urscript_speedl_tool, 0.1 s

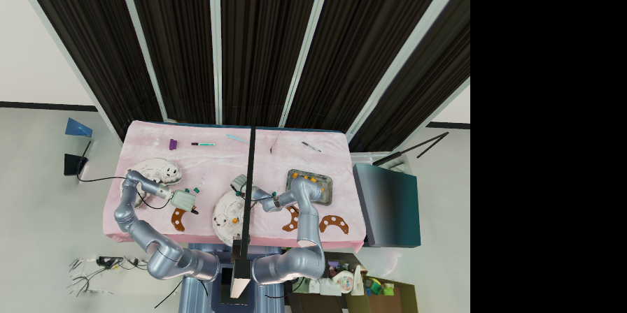R 48 1307 550, -27 93 -27, -67 2 74, 17, tips -19 97 114, -36 116 137, -40 79 98, -51 82 79, -68 78 74. L -205 1261 444, 0 100 -1, 94 0 -35, 98, tips -8 64 138, 3 153 140, 15 78 86, 28 81 72, 46 79 68. Camera 1382, 2 86 51, 100 -3 0

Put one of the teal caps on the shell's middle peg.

speedl(in_tool([0.117, -0.061, 0.045, 0.20, -0.01, -0.46]), a=5) # right
rq_move(234) # right
set_thumb([0.000, 0.000, 0.000]) # right
set_index([0.000, 0.000, 0.000]) # right
set_middle([0.000, 0.000, 0.000]) # right
set_ring([0.000, 0.000, 0.000]) # right
set_little([0.000, 0.000, 0.000]) # right
speedl(in_tool([0.000, 0.000, 0.000, 0.00, 0.00, 0.00]), a=5) # left
rq_move(0) # left
set_thumb([0.000, 0.000, 0.000]) # left
set_index([0.000, 0.000, 0.000]) # left
set_middle([0.000, 0.000, 0.000]) # left
set_ring([0.000, 0.000, 0.000]) # left
set_little([0.000, 0.000, 0.000]) # left
